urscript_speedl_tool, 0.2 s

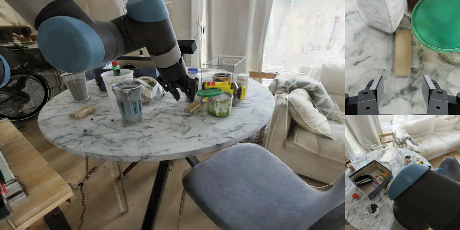R 27 203 523, 28 86 42, 83 0 -55, 43. Camera 273, -2 46 89, 100 5 0

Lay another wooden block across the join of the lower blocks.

speedl(in_tool([0.007, 0.001, 0.089, -0.02, 0.00, 0.03]), a=5)
rq_move(124)
